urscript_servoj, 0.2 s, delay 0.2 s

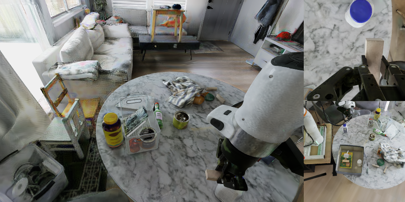R joints 26 -13 0 -149 -1 136 -19, 382 188 184, -1 -1 -100, -71 70 0, 25. Camera 369 472 601, 59 -50 -63, -62 -78 5
servoj([0.4511, -0.2325, 0.0060, -2.5918, -0.0136, 2.3803, -0.3363])
rq_move(183)

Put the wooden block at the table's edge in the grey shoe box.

servoj([0.3464, -0.4045, -0.0523, -2.6940, -0.0361, 2.3200, -0.3020])
rq_move(253)
